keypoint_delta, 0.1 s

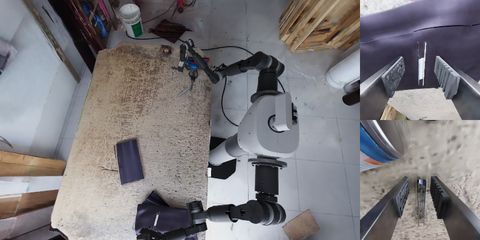R 26 1415 948, 0 100 0, -31 0 -95, 30. L -165 1324 -326, 5 98 17, -97 0 25, 43. Camera 1436, 0 95 31, 100 0 0

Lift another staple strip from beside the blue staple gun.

R501508500503500503501500495 L500500500496500501504500499
